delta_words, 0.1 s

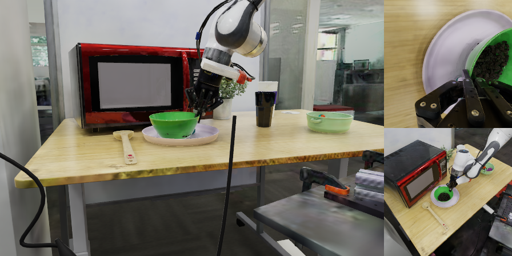R 17 157 924, -29 95 -8, -93 -30 -20, 4. Camera 219, 0 20 98, 100 0 0

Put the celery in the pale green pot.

R right 15 up 6 near 31 tipaway 0 close 4
